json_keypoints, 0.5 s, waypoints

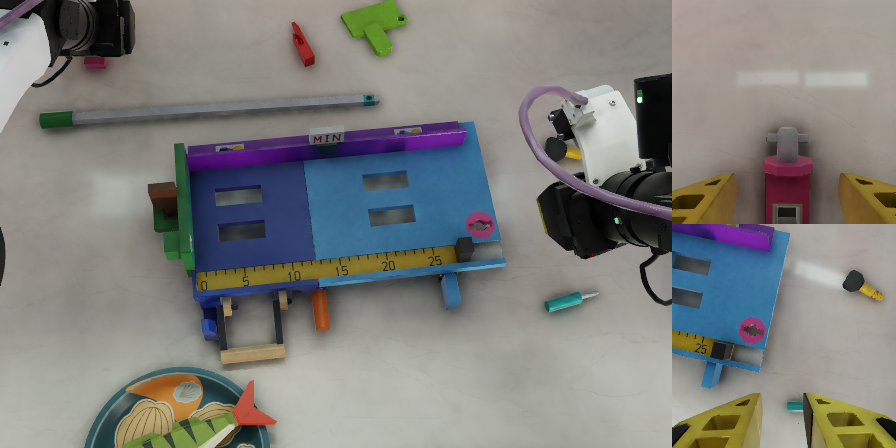R 324 -248 178, 46 17 -87, 34 -94 0, 20. L 626 242 34, 57 -1 -82, -1 -100 0, 51. Camera 3 2 859, 40 -5 -91, -3 -100 4
{"right": {"points": [268.7, -268.2, 282.6, 317.0, -228.9, 178.1, 330.6, -266.5, 177.9]}, "left": {"points": [558.1, 242.3, 133.3, 625.6, 206.1, 34.3, 626.7, 277.1, 34.6]}}

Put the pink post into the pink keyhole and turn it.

{"right": {"points": [268.5, -268.2, 282.5, 317.0, -228.9, 178.1, 330.6, -266.4, 177.9]}, "left": {"points": [574.5, 242.6, 113.2, 642.5, 205.2, 14.9, 644.3, 277.2, 15.1]}}
